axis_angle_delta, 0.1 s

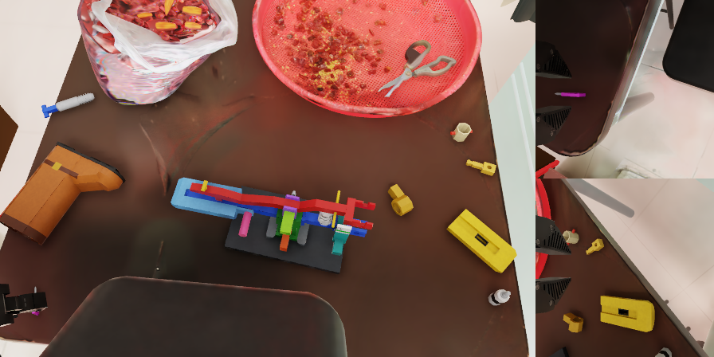R 441 -492 180, 34 37 -87, -74 68 0, 28. L 182 370 63, 22 10 -97, -36 93 1, 34. Camera 73 -45 819, 45 4 -89, 9 -100 0

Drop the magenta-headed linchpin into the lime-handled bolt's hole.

right rotation: 0.70 0.40 0.59 0.1; gripper: 2.9
left position: -0.4 0.0 -0.5; rotation: 0.46 -0.72 -0.52 0.5
